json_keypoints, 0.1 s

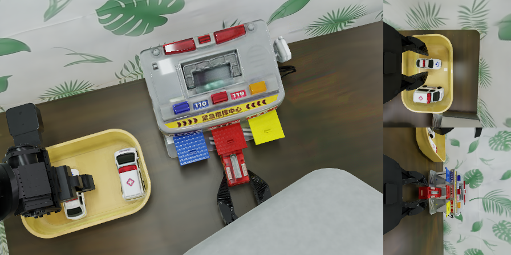R 225 -58 50, 97 -3 -26, -3 -100 0, 41. L 294 258 49, 3 0 -100, -2 -100 0, 55. Camera 165 51 1013, 18 -6 -98, -29 -96 0
{"right": {"points": [109.6, -54.3, 81.6, 226.3, -27.1, 50.3, 224.5, -88.4, 50.5]}, "left": {"points": [290.3, 258.3, 168.5, 293.2, 220.7, 48.6, 294.8, 295.9, 48.6]}}

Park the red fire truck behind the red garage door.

{"right": {"points": [109.7, -54.5, 81.6, 226.3, -32.6, 50.3, 224.9, -83.1, 50.5]}, "left": {"points": [290.9, 258.7, 161.8, 293.8, 220.9, 41.7, 295.5, 296.8, 41.9]}}
